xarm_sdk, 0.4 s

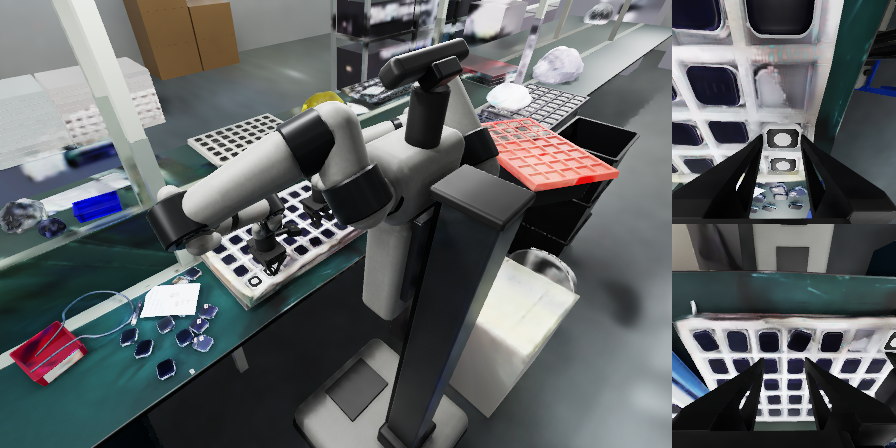R 307 -45 122, 1 -1 -100, -2 100 -1, 49. L 310 155 64, 1 0 -100, -100 0 -1, 45. Camera -308 476 791, 56 -52 -64, -68 -73 0
right.set_servo_cartesian([307.1, -44.9, 122.1, -179.5, 0.3, -179.0])
right.set_gripper_position(461)
left.set_servo_cartesian([310.3, 155.0, 63.7, -179.5, 0.2, -89.8])
left.set_gripper_position(427)

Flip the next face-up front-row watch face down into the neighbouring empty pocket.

right.set_servo_cartesian([307.8, -31.9, 123.0, -179.6, 0.4, -179.2])
right.set_gripper_position(394)
left.set_servo_cartesian([310.3, 165.9, 108.1, -180.4, -12.2, -89.4])
left.set_gripper_position(420)
